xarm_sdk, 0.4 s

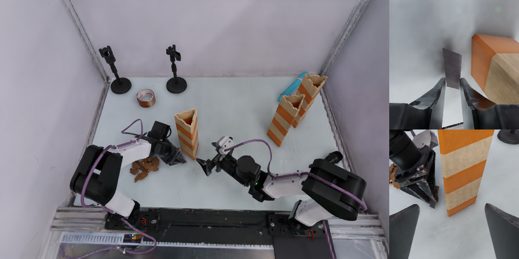R 231 26 145, 66 75 -6, 75 -66 1, 85. L 258 140 25, 31 -31 -90, 62 -65 44, 17. Camera -184 21 963, 53 6 -85, 4 -100 -4
right.set_servo_cartesian([230.8, 25.6, 145.5, 174.4, -86.8, 54.5])
right.set_gripper_position(843)
left.set_servo_cartesian([257.9, 140.2, 25.3, 153.9, -0.5, 43.9])
left.set_gripper_position(167)

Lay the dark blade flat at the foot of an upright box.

right.set_servo_cartesian([230.9, 25.6, 145.6, 174.7, -87.0, 54.3])
right.set_gripper_position(850)
left.set_servo_cartesian([256.8, 140.3, 25.2, 153.9, -0.5, 43.9])
left.set_gripper_position(273)
